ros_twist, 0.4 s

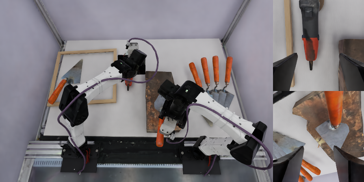R 155 -162 187, -5 8 -100, 40 91 6, 61. L 418 44 167, 76 5 -64, 3 -100 -3, 87. Camera -142 -19 964, 46 4 -88, 2 -100 -3

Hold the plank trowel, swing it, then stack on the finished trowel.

right_twist: {linear: {x: -0.037, y: 0.075, z: -0.006}, angular: {x: -0.08, y: -0.02, z: 0.43}}
right_gripper: {position: 0.060}
left_twist: {linear: {x: 0.084, y: 0.042, z: -0.012}, angular: {x: -0.02, y: -0.05, z: 0.06}}
left_gripper: {position: 0.088}
